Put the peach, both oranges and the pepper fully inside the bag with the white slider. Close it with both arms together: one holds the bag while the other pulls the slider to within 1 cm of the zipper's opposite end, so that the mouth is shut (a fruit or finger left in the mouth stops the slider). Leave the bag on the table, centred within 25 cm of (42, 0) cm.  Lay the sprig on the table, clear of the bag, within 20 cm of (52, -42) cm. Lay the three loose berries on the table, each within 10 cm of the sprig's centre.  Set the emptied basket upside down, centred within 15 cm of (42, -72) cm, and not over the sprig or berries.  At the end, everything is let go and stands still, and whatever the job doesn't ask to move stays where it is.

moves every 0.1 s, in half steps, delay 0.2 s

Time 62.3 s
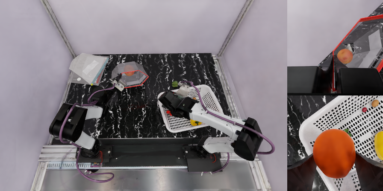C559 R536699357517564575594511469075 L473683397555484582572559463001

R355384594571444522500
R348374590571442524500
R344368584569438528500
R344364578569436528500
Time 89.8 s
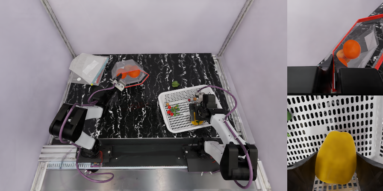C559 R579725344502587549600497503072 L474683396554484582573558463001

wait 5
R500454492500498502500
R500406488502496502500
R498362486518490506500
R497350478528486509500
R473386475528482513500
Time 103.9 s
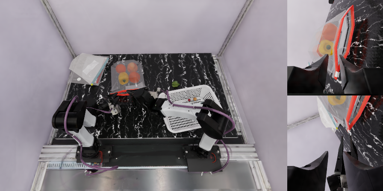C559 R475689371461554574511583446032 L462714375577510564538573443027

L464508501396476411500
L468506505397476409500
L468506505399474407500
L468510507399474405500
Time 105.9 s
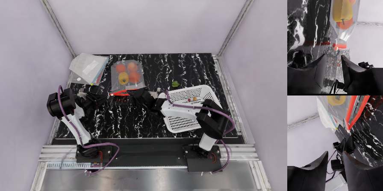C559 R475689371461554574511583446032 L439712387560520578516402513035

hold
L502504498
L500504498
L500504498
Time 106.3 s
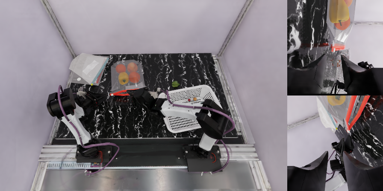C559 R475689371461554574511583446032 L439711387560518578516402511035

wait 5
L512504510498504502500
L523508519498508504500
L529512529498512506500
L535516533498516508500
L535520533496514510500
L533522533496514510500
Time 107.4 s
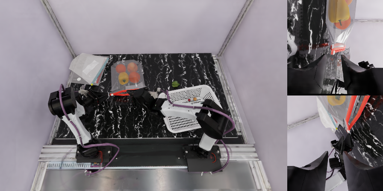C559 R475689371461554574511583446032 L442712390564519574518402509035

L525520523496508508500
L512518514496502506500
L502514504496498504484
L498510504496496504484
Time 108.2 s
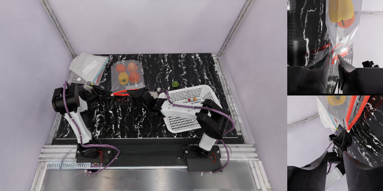C559 R475689371461554574511583446032 L447714393569522569522403508019

L502504502
L502502502500500500482
L502500500500500500482
L500500500500500500489
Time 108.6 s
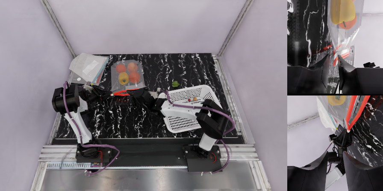C559 R475689371461554574511583446032 L447715394568523570523403509012

hold
hold
hold
hold
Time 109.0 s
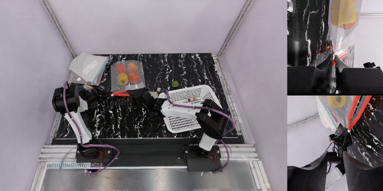C559 R475689371461554574511583446032 L447715394568523570523403509005

hold
L498476506488496490496
L496454510474492483496
R469498521500502502500 L496432516463488473496
R435498542 L495410520461484471496
R408498561502502504500 L495404522457482469500
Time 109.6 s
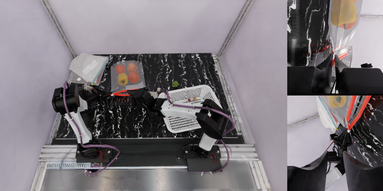C559 R475689371461554574511583446032 L447714395568525569518403517005

R400498567 L496412518451482465500
R406500563500504502500 L496414516449482463500
R406496563 L498412512449482461500
R437496542 L500434506461486471499
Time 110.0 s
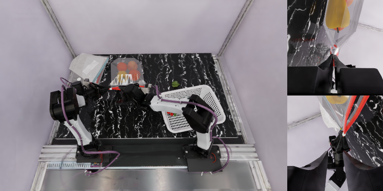C559 R459689381460552575509584446032 L445701401566529569503407536002

R473504521 L500454500473492479499
R502512502 L502472498486496486499
R506506498 L502478496492498492499
R504502498 L500476500
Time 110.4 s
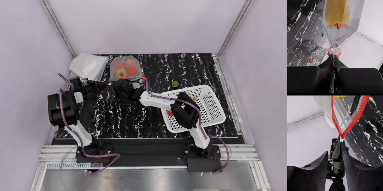C559 R451689387461552576508584446032 L444696403565534568491414551002

L500472500
L500472502
L500474502506500498499
L500482502
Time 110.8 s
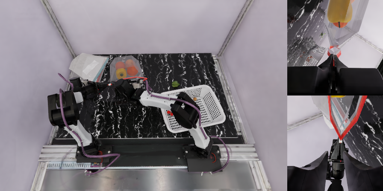C559 R451689387462553576509584446032 L443696403565534568489416553002

L500492500
hold
hold
R490506510
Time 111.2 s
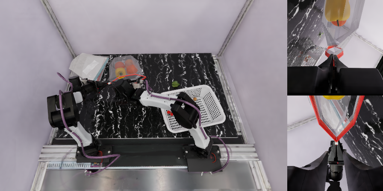C559 R451689387462553576509584446032 L443694403565533568489415552002

R483514520502500502500
R479518525
R475524525
R477522525
R479510527
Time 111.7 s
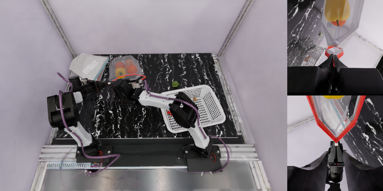C559 R449692388462554575509583445032 L443693403565533568489415552002

R483502524
R485502524
R487506524
R487510526
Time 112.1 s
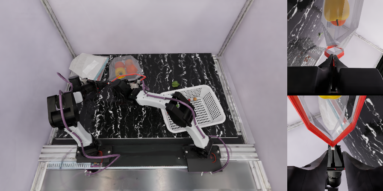C559 R447693390462553576509584446032 L443693403565533568489415551002

R489512526
R491510520
R492506516
R494502512500496502468
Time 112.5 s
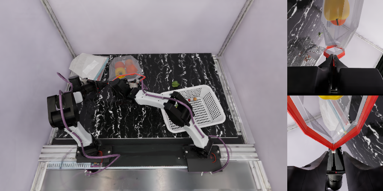C559 R445694392462553576508584446032 L443693403566532568489415551002

R494500512502496502468
R494502512502496502479
R494510508500496500494
R494508508500496500494
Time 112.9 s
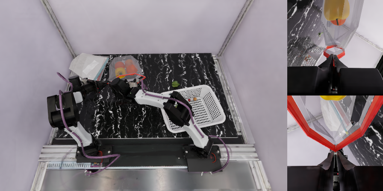C559 R445693393462552577507584446006 L444693403566532568489415551002

R496508506500496500494
R498508506
R500506504 L504502498
R500506502 L506500498
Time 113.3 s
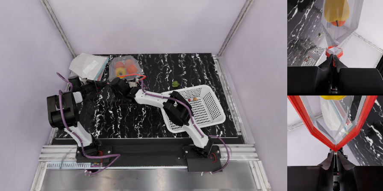C559 R444694393460552576507584446006 L443693403565533569489415551002

R502506502 L506500496
R502506502 L506500496
R502506502 L506502496
R502506500 L506502496
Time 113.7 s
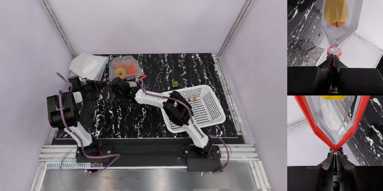C559 R444694393460552576508584447006 L443693403564533569489415551002

R502506500 L506502496
R502506500 L506502496
R502506500 L506502496
R502506500 L506502496
R502506500 L506502496
R502506500 L506502496
R516506504 L504502496
R530506507 L504502496
R562506512 L504500496
R597504519 L504498496
R627500525498502494494 L504496496
R641498530498504490494 L496494498
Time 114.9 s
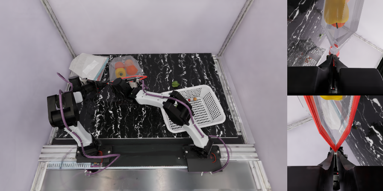C559 R447695394457550575506585448006 L444694403565533568490415551002

R649498536500506488494 L486496500
R649498536500508488494 L484496502
R649498534500508490494 L484498502
R647498532500508490494 L488498502
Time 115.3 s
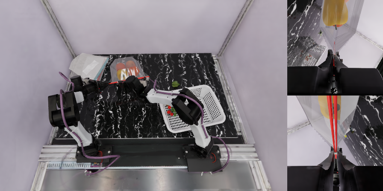C559 R462695396455550574506584446006 L446694403567533567490415552002

R647496530500508490494 L490500502
R645496528500508490494 L494500502
R643494524502508490494 L496500502
R643494522502508492494 L496500504
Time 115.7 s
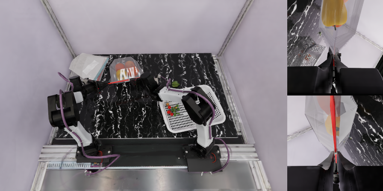C559 R480695401455551573507584446006 L445693402567532567489415552002

R621492517502508492494 L496500504
R600490513502508492494 L496498504
R566488506502508492494 L496498504
R542488499502506494494 L496498504
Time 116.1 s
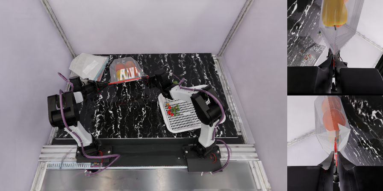C559 R497696405456551574507584446006 L445693402567532567489415552002

R528488493502506494494 L498500504
R522488491502506494494 L498500504
R522488491502506494494
R522488491500506494494
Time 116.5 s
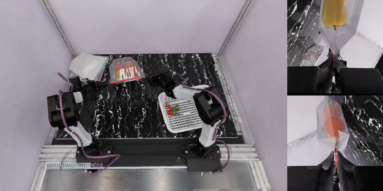C559 R501696406457551574508584446006 L444693402567532567489415552002

R520488491500506494494 L500502504
R514492494500504494494 L498504506
R508498496 L496508506
R504502500 L496508508500496504499
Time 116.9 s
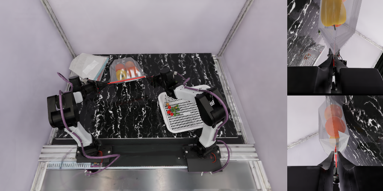C559 R503694405459552575508584447006 L445692402568531566489415551002

L496510508500496504499
L496508508500496504499
L496508506
L496506506
L496506506
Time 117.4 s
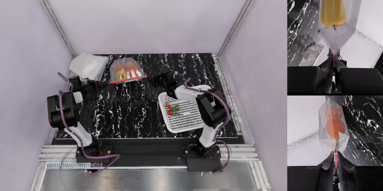C559 R503694405459552575509584446006 L445692402568531566489415551002

L496506504
L496506504
L494504504
L494504504
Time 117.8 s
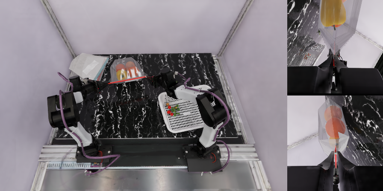C559 R504695405460552575509584446006 L445692402568531566489415551002

R496500500500500502526 L496504504
R492500498500500502526 L496504504
R512476486500500502525 L496504504
R523448469502496506500 L504500494
R535430449498494504500 L510500490498508494499
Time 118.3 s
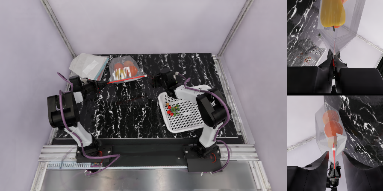C559 R505696406464554576510583445031 L443693404564533570490414550002

R540418439496494504500 L512498490498508494499
R534442421482496494500 L511524480506508502499
R531484403466498483500 L513544470518510510499
R535520389451500473500 L513566460526510517499
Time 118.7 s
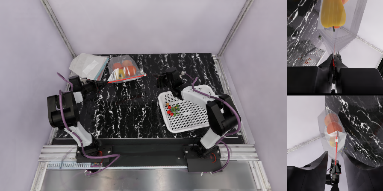C559 R513688400467556576511582444033 L443694404563533570489414550002

R537530383443502468500 L511576458535510521499
R537524375441502466500 L507566464543510525499
R538518369441504466500 L505558470549510529499
R541528373443508468500 L503552474551510531499
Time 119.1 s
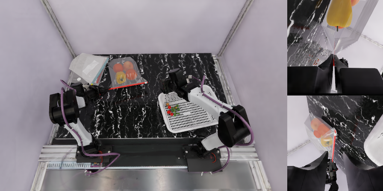C559 R523691384483577561523563426033 L445707397563533571496411545002

R543540377443510470500 L503556474553508533499
R535550395451512473500 L502540482541506529514
R528554409457512479500 L500524488529502523512
R522574417461512481500 L500506496516500516523
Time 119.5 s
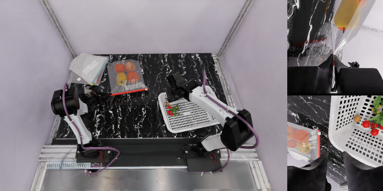C559 R531696369500591542531540414033 L446714392563525574505404529003

R522600417461512481500 L498494502514500512513
R512590436468510487500 L488492484508500508510
R499560458478508495500 L477488469504500506500
R484522486490508504500 L467478457
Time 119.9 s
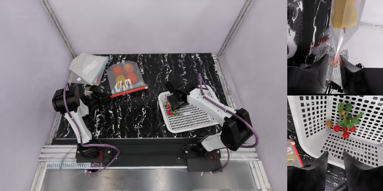C559 R538709356516596523533517407033 L446716390562523575511403520026

R480508495496506506500 L465464453504504502500
R478508495496506508500 L471454451506508502500
R478508495496506508500 L475456447502510500500
R480508495496504506500 L476454443498512498500
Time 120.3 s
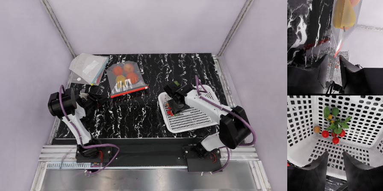C559 R538710355518596521532515406033 L438713386557523579513403519026

R484508496496504506500 L474450441496512496500
R486504498496502506500 L474446441496514494500
R490500500498500506500 L474444443494514492500
R492498500 L491460456494514490500
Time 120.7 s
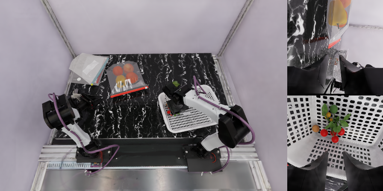C559 R537712354518596519530514405033 L432706381556524579516403518026

R494496502 L509476466494514488500
R498498502 L523492473494514488500
L521492479496512488500
L520488485500510492500
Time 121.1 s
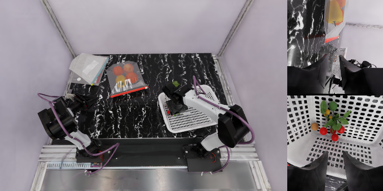C559 R536712354516597518529513405033 L427702377557525578516403519026

L516486490502510492500
L512486492502508494500
L508488496502506496500
L504490500
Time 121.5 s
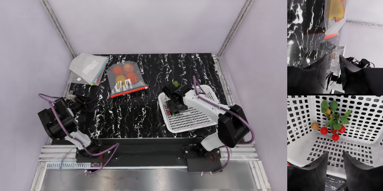C559 R536712354516597519529514405033 L429702375560524576514403520026

L500492502
L498494502
hold
hold
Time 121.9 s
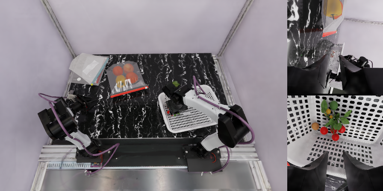C559 R536712354516597519529514405033 L429700374562523575512403520026

hold
hold
R502514502496512512500
R502528506495526524500
R502544506491534532500
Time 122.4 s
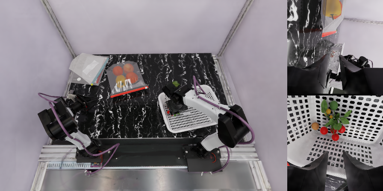C559 R536712354515597519529514405033 L429700374562523575513403519026

R500552510491538536500
R488552512495528530500
R482552514499520524500
R480542517500512516500
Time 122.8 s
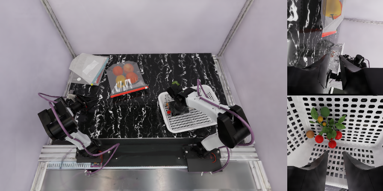C559 R539719354506599512514511402033 L429700374562523575513403519026

R486538516500510510500
R492528512498508506500
R494518508498508504500
R498512504498508504494
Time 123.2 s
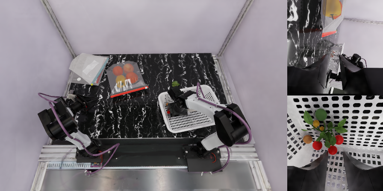C559 R536724356501599514511514402033 L429700374562523575513403519026

R500512502496506502494
R500512500496506502489
R502512500494506502489
R502512498496506502489
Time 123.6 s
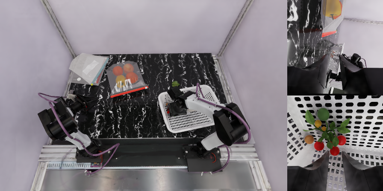C559 R536724356501599515511515402027 L429700374562523575513403519026

R502508498496504502489
R502508496496502500490
R502508496498502498494
R502508496498500498494
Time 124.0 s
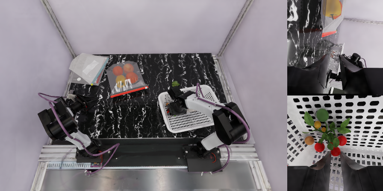C559 R536724357499599514508514401019 L429700374562523575513403519026

R504508496498500498494
R504508496498500498504
R504508494
R504506494
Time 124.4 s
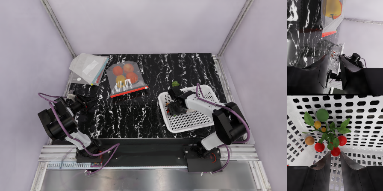C559 R536724357499599514507514401019 L429700375562523575513403519026

R504506494
R504506494
R504506494
R504506494
R504506494
R504506494
R504506494
R504506494
R504506494
R504506494498498498514
R504506494498498498508
R504504494498498498506
R498490504
R494484510
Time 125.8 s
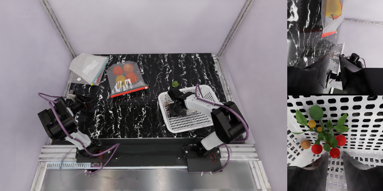C559 R537727355501599511507511401028 L429700375562523575513403519026

R494484510
R496484510
R496486510
R500492510
R500494510
